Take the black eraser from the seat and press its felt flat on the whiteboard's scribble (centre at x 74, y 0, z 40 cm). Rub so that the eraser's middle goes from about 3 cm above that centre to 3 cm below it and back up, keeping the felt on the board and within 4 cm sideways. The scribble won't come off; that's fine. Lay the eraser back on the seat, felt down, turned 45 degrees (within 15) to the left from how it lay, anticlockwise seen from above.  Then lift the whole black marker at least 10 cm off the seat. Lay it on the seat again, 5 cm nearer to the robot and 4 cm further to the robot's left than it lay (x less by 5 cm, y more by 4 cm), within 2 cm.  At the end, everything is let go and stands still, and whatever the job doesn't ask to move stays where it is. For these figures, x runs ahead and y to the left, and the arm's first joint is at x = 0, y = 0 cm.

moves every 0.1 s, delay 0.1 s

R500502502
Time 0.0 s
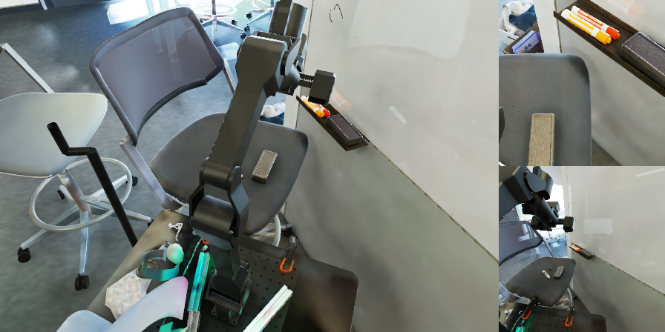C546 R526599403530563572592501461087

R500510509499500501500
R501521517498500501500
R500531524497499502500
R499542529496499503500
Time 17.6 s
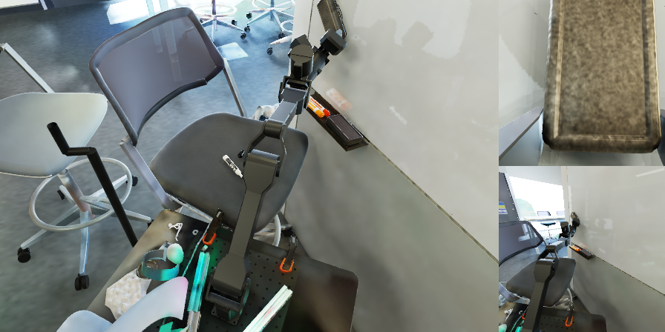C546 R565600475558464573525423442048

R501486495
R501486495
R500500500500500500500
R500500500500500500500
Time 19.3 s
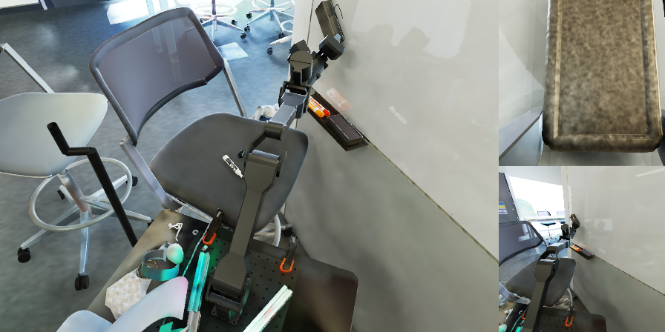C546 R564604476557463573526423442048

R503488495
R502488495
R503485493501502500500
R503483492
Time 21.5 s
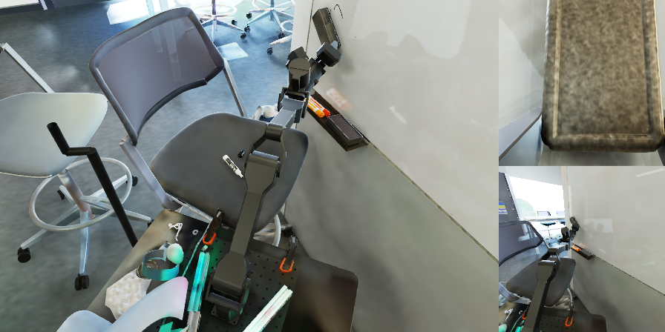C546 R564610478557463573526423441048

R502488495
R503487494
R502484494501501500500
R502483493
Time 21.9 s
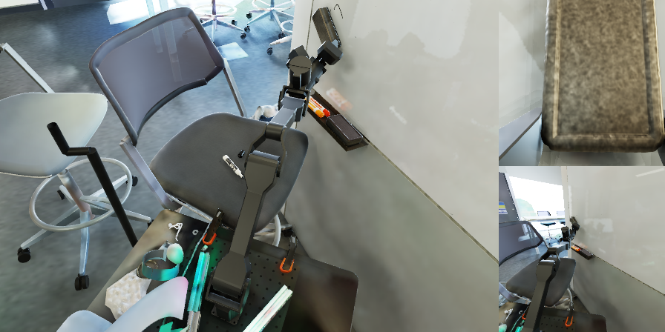C546 R565608478557464574526422443048

R502484493
R502484493
R503485493
R502484494502501500500
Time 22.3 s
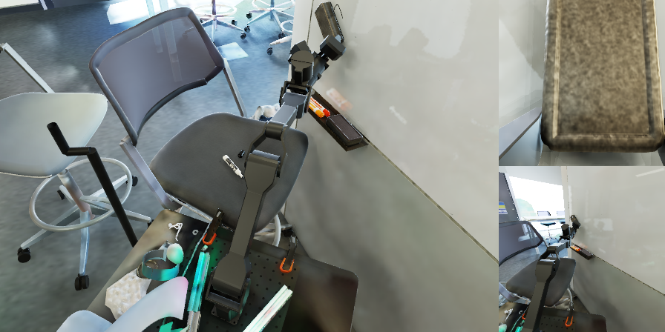C546 R565604476557465574526422443048

R503484493
R500500500500500500500
R500500500
R499505501
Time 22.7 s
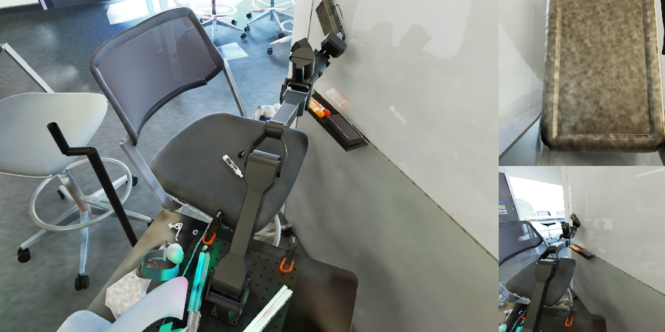C546 R566603476557464574526423442048

R499504501
R499502501
R499502501
hold
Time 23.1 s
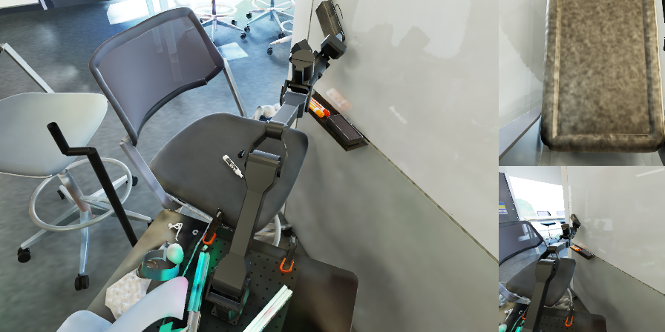C546 R566604476557464574526423442048

R499502501
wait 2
R499500500
R498499499502500499500
R500496498
R501494498
R500490497
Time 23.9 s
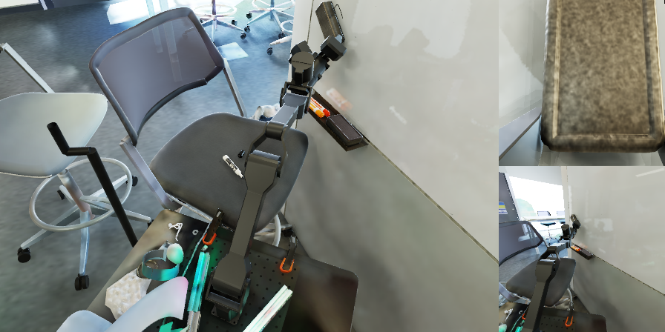C546 R565605476558463573525423442048

R501488496500501500500
R502488495
R501483493
R502484493
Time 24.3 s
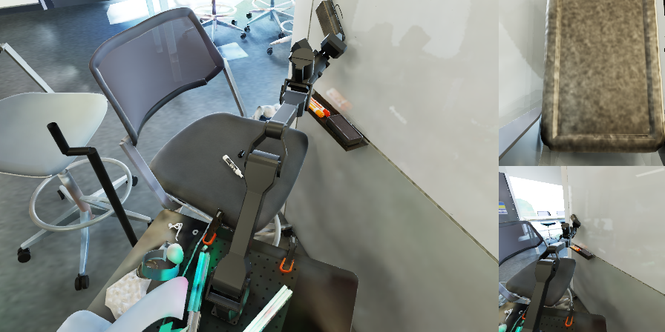C546 R565605476558466574526422443048

R500500500500500500500
R500500500
R498501501
R499497500
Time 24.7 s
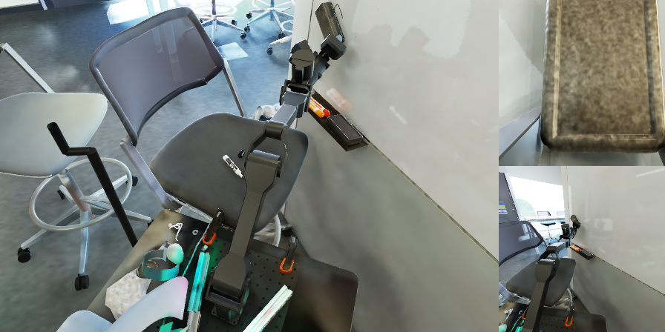C546 R566605477558467574526421445048

R499496499
R499495498
R500495498502500499500
R500494497
R501492496
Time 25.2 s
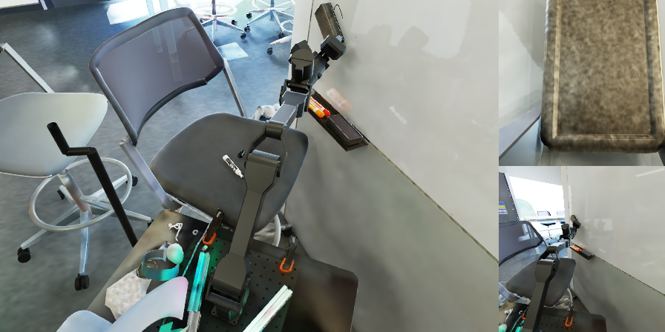C546 R566605476558467574526421444048

R501491495501501499500
R501488493
R502487492
R501487493502501499500
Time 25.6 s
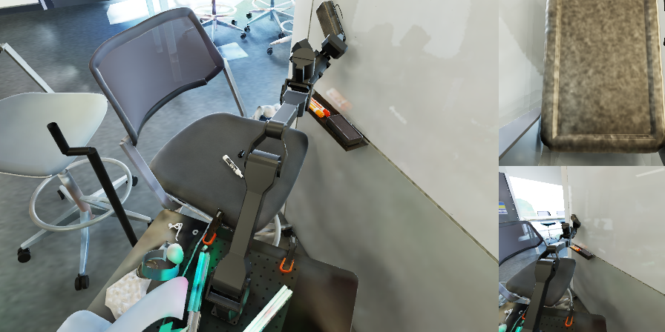C546 R566603475559466574525421444048

R501487494
R501487495
R501486494
R501486494
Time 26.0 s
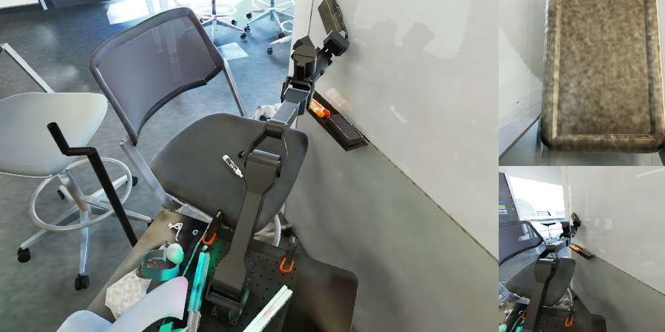C546 R567600473559466573525422443048

R501486494
R500500500500500500500
R500500500
hold
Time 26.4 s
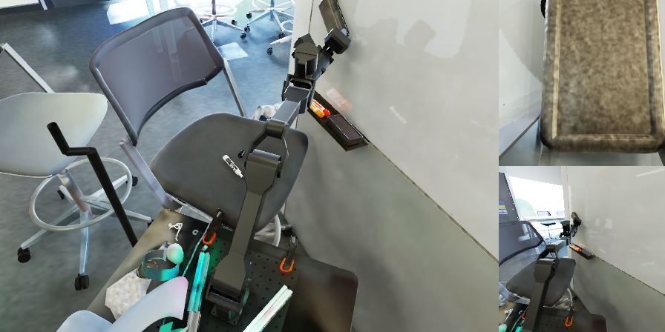C546 R567600473559465573525422443048

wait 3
R500499499
R501498498
R500496498
R500494497500501500500
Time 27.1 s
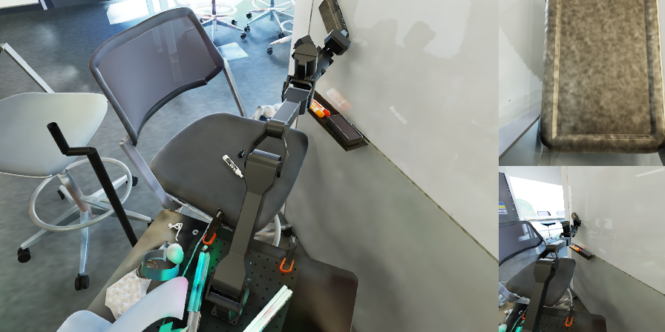C546 R567600473559466573525421444048

R501493496
R500491495
R499490495
R500490496501501500500
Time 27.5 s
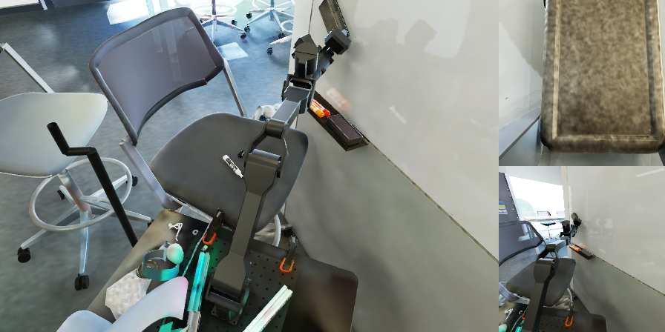C546 R568599472560468573525421444048

R500490497
R500491497
R500490496
R500491496
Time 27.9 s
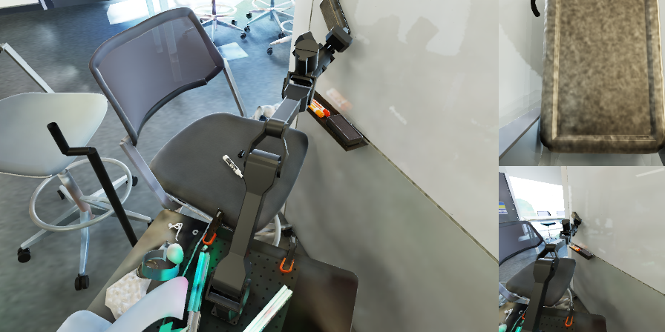C546 R568598472560468573525421445048

R501490496
R500490496
R501489495
R500490496501501500500
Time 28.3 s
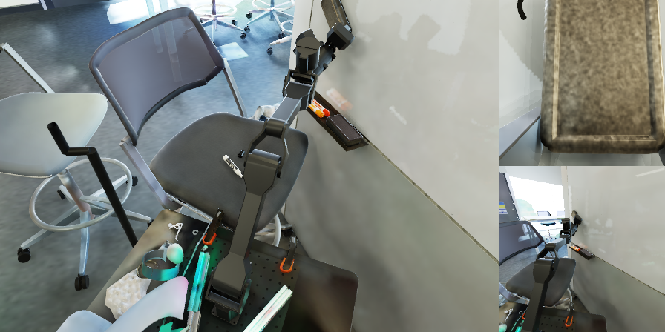C546 R568596471560468573525421445048

R500490496
R500489496
R500491497
R500490496
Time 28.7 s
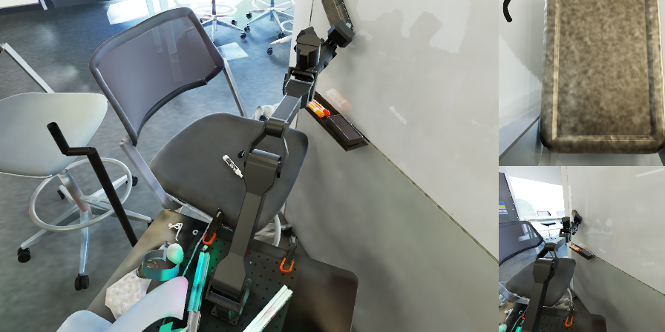C546 R568594471561468573525421445048

R500491497
R499489497
R500490496
R500491496
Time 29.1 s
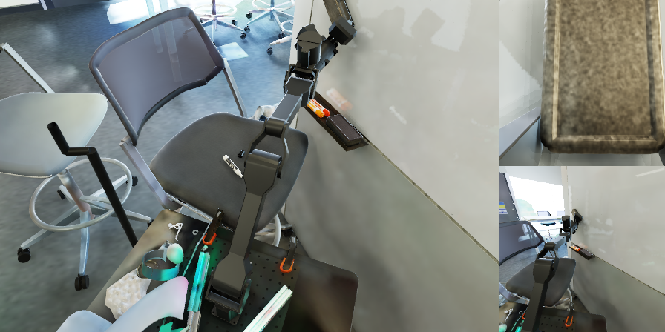C546 R569592470561468573525421445048

R500493497
R500493497
R499495498
R499495498
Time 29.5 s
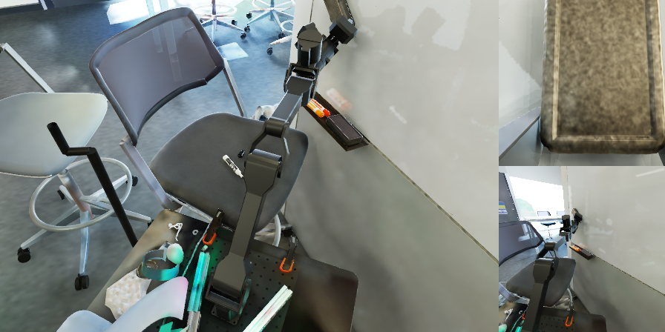C546 R569591470561468573525421444048

R499495498
R499496499
R499497499
R499498499
hold
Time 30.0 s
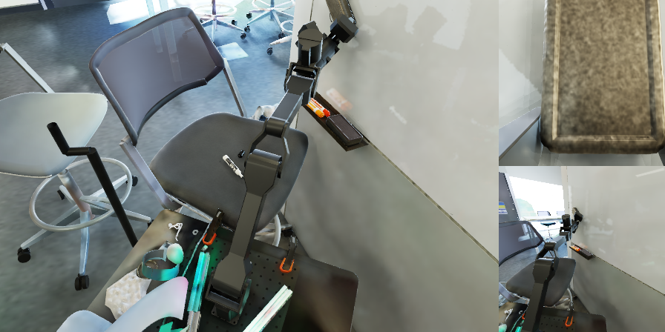C546 R569590469561467572524421443048

hold
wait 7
R496499499
R494498498
R491498497
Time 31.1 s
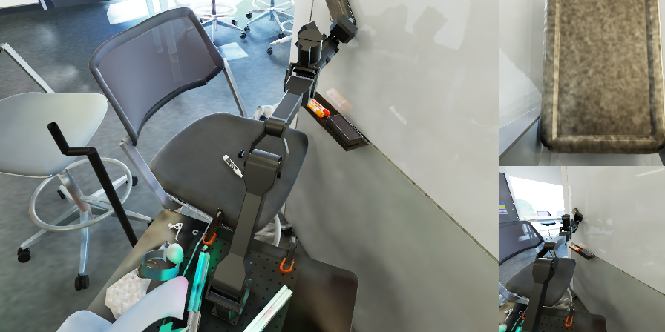C546 R568590469562468572524421444048

R491497495
R490499495
R489499495
R489498495
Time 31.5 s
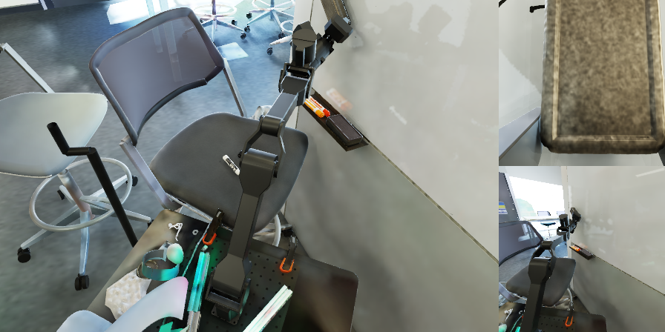C546 R564590467562467572525421443048

R490498495
R491499495
R492499496
R493498497
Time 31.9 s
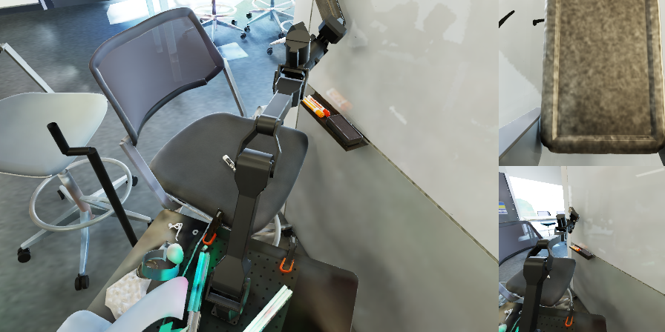C546 R560589465561467572524421443048

R494499497500499499500
R494499497
R495499497
R495499498
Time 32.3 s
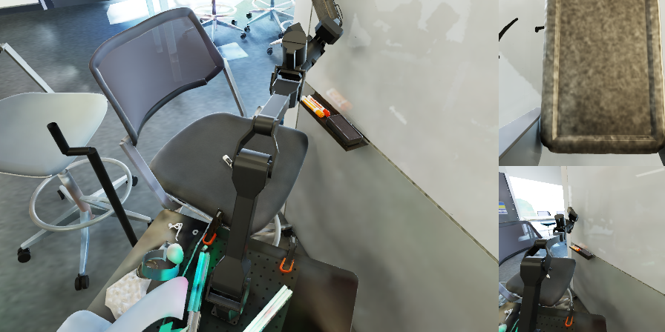C546 R558589464561467572524421444048

R495499498
R496498498
R497500498
R496499498
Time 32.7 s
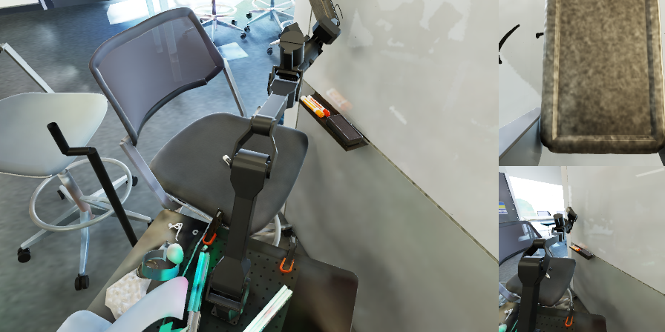C546 R556589463560467572524421444048

R496500498
R496499498
R497498498
R498496497
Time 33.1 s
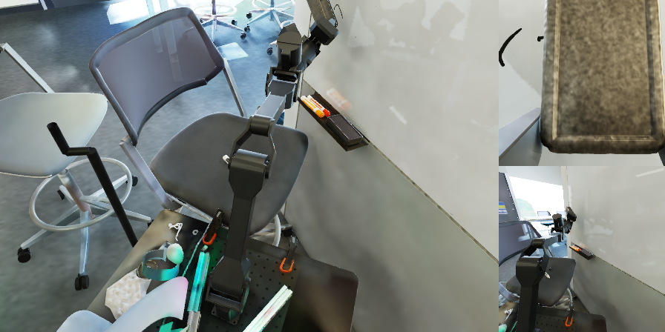C546 R555589463560467573524421444048

R497494497
R498495498
R499497499
hold
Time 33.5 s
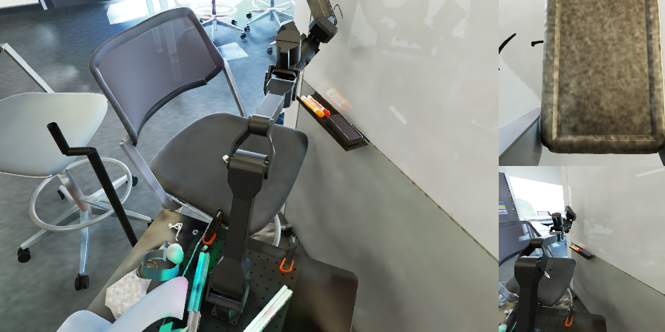C546 R554587462560467572524421444048

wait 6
R500506502498499501500
R500520506493497503500
R499541511486493505500
R498563513480490508500
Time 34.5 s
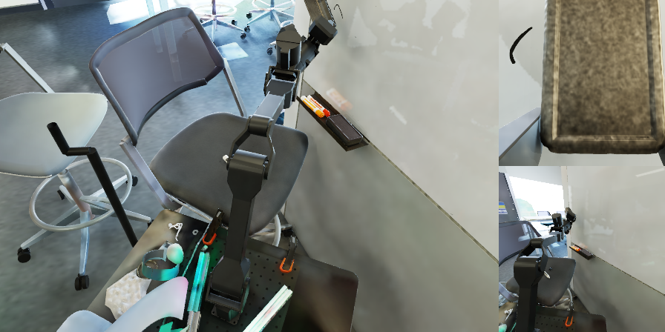C546 R554595464558476577529417452048

R495582509475487513500
R489597501471486517500
R484608488468485522500
R476613475467485526500
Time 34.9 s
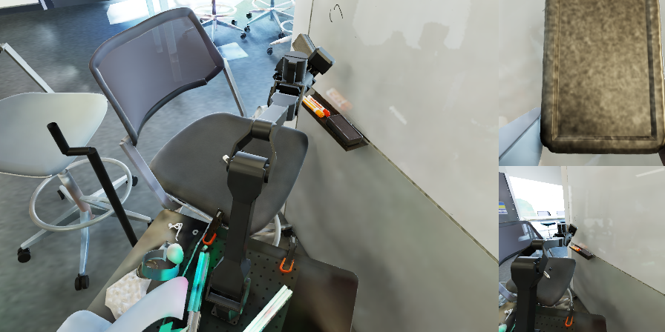C546 R550631464543520588554416493048

R468612460467487530500
R461604446468490532500
R457592437470493532500
R456576434472495532500
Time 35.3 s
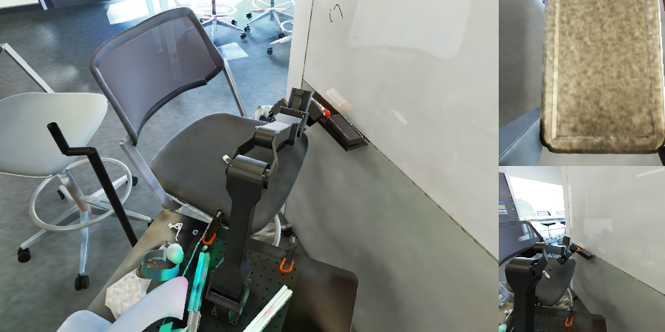C546 R535673443511569572581452533048

R457559436475497529500
R462542444480499525500
R471528457485501519500
R481514474491501512500
